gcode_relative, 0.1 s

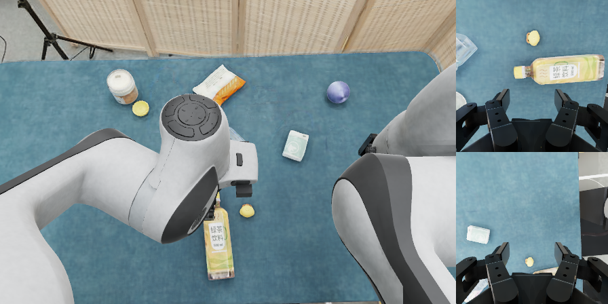R 335 -218 290, -1 0 -100, -100 3 1, 60. L 341 48 175, -1 -1 -100, -99 -12 1, 60. Camera 166 -6 836, 38 3 -93, 8 -100 0

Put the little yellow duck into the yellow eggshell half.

T1 G91 G1 X-1.0 Y-11.3 Z10.4 A0.0 B0.0 C0.0 S59.9
T2 G91 G1 X0.6 Y-11.5 Z-9.5 A0.0 B-0.3 C0.3 S59.3
